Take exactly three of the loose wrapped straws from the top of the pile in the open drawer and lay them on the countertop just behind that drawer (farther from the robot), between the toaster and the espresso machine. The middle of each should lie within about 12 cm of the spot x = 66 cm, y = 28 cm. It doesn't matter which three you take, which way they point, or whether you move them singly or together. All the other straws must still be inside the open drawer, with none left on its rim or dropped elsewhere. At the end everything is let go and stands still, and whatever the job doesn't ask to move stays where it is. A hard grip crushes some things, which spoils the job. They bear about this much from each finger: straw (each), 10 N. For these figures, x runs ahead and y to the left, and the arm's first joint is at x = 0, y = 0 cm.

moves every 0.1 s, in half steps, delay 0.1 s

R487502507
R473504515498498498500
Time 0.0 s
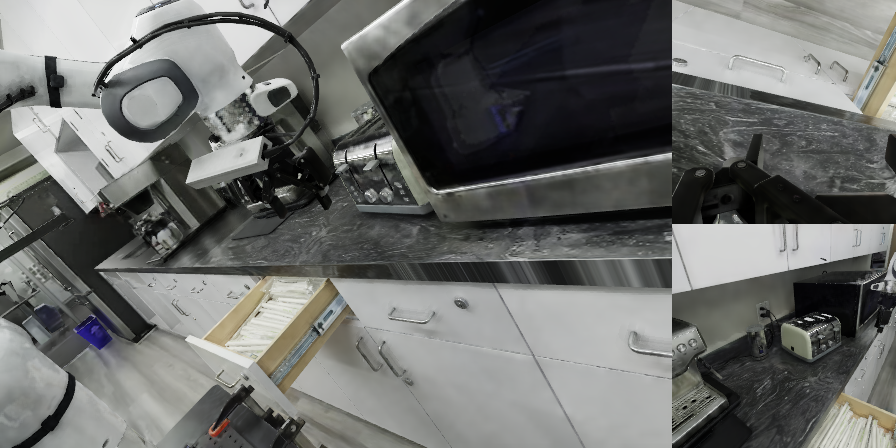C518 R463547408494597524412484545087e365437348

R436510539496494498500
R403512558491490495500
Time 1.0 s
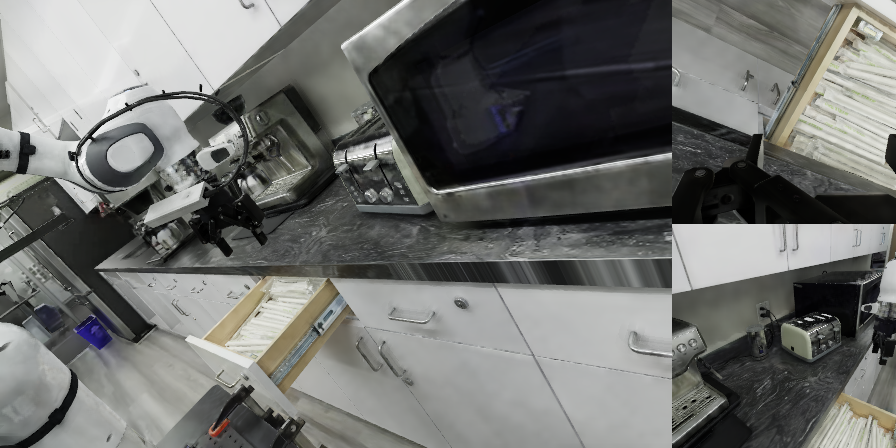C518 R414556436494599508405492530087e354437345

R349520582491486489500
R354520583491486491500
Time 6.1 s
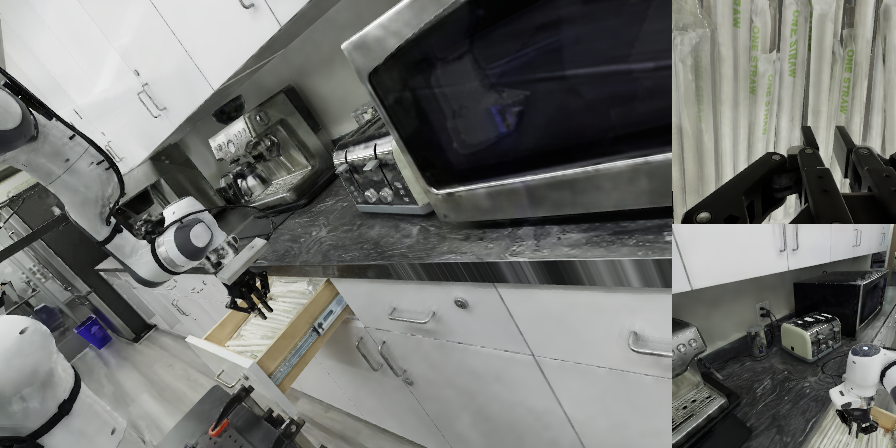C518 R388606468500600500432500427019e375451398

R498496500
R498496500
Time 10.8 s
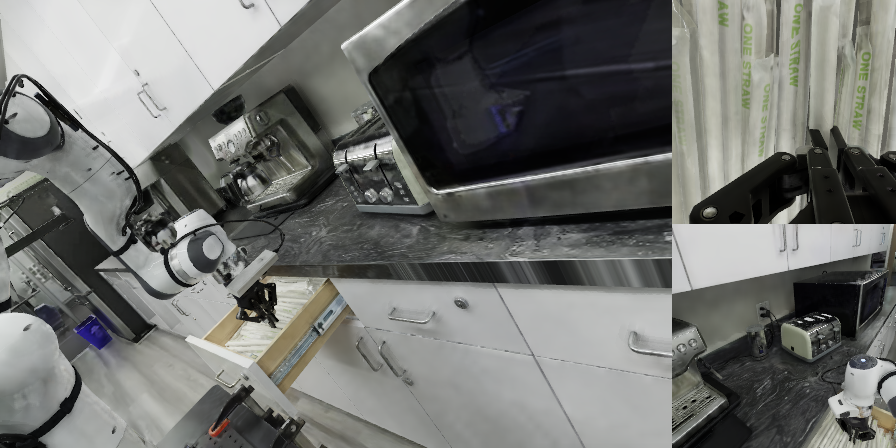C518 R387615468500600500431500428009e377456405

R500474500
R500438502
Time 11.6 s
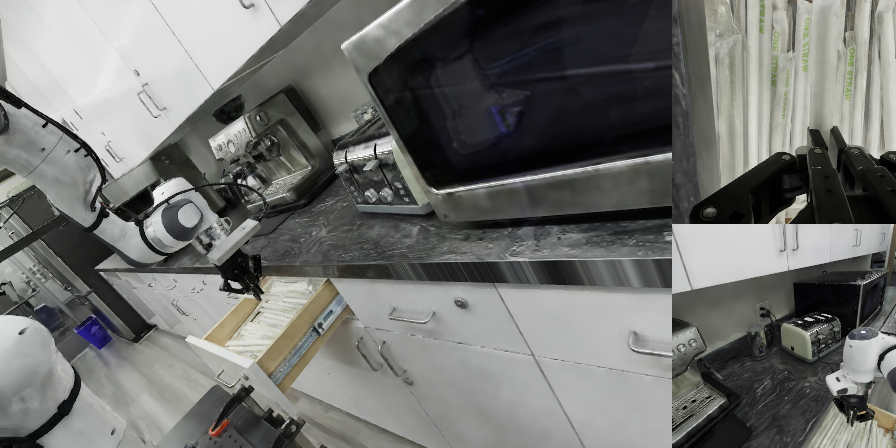C518 R392588471502600501429502429009e371444387

R513414525
R502456518499500506500
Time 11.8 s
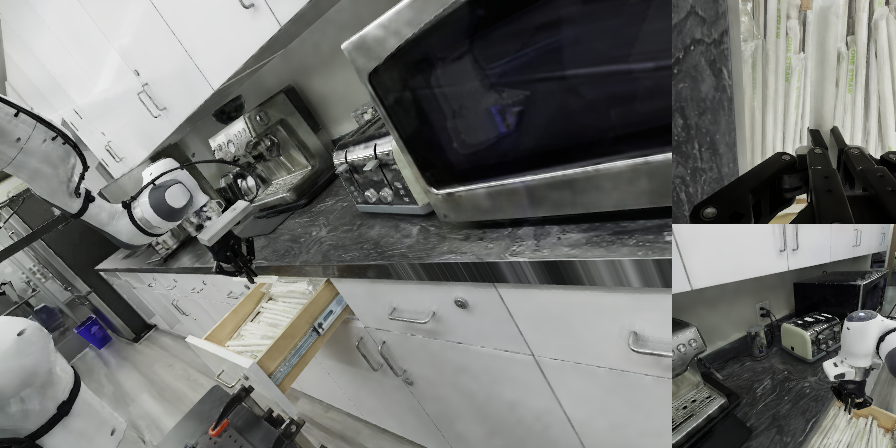C518 R394581472503600501429503430009e369442383

R495480515497500506500
R493492511497498508500
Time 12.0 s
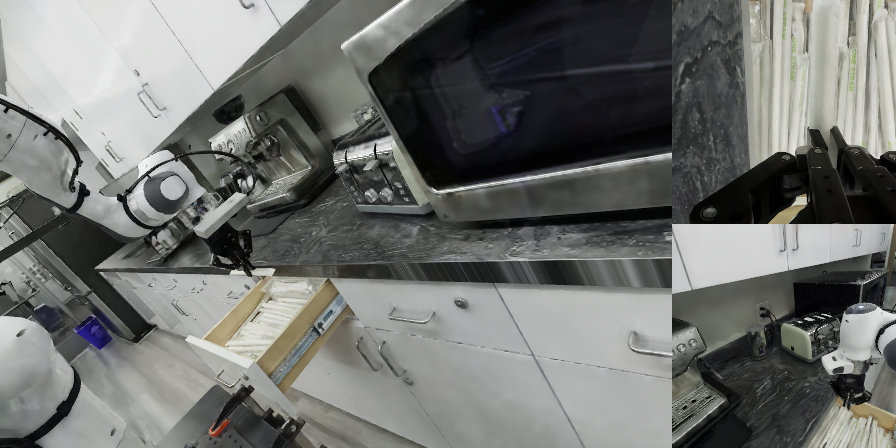C518 R395578473503600501428503430009e368442382

R491494511497498506500
R491494513497498506500
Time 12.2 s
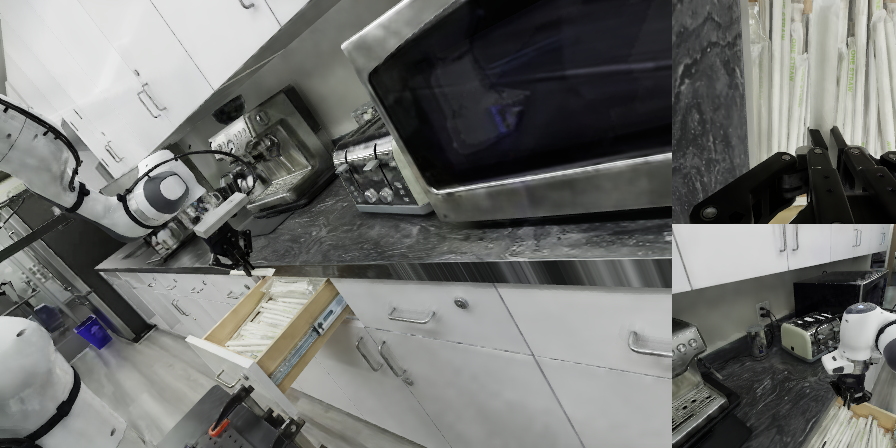C518 R395578473503600501428503430009e368442382

R491492513497498506500
R493494513499498506500
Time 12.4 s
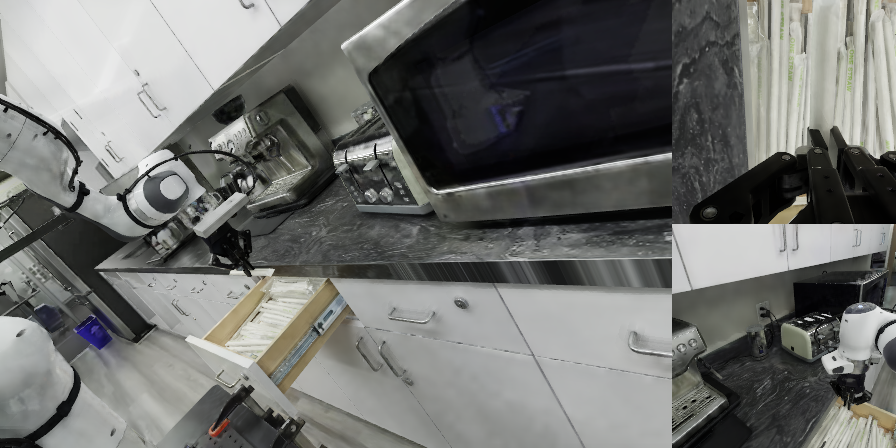C518 R394578473502600500428502430009e368442382

R497498512
R501502508
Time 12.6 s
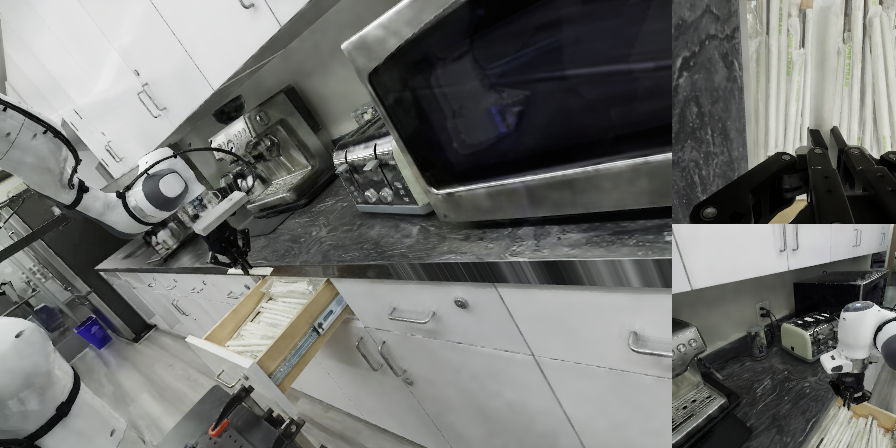C518 R394577474501600500429501430009e368442382

R500506504
R500506502
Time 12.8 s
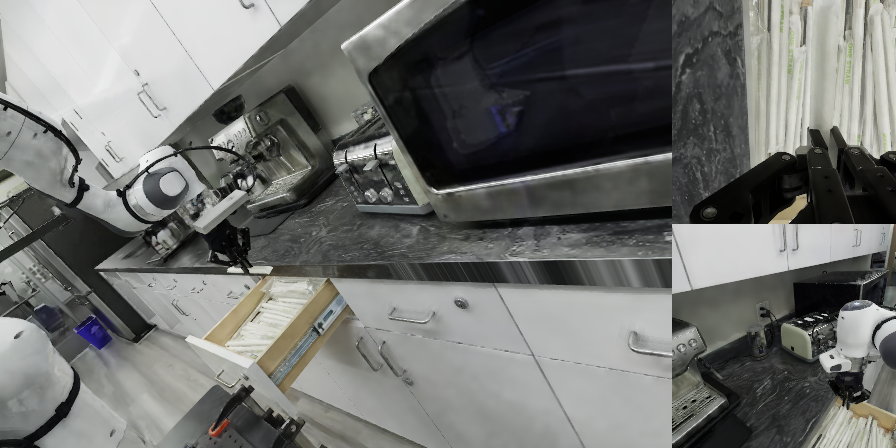C518 R394577474500600500429500430009e369442382

R500504502
hold
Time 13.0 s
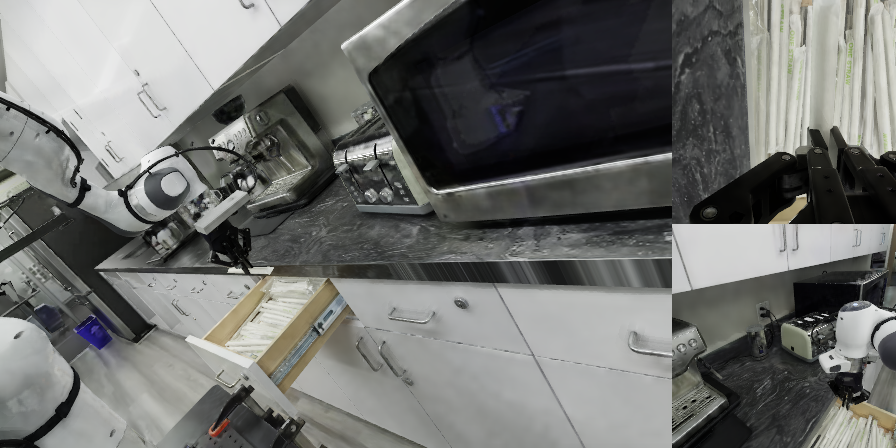C518 R394577474500600500429500430009e369442382

hold
hold
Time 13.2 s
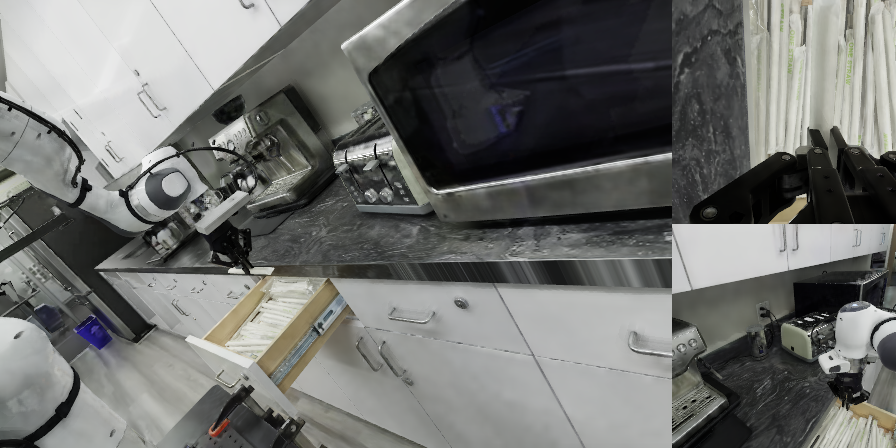C518 R394577475500600500429500430009e369442383

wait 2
R509498509
R516498518
R543496548
R566498572
